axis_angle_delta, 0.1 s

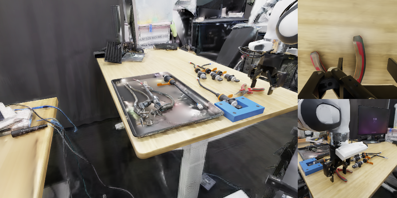R 374 -264 17, 0 0 -100, -95 31 0, 75. Camera 206 534 346, 66 -58 -48, -67 -74 -3

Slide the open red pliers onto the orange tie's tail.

position: 0.0 0.0 0.0; gripper: 7.1
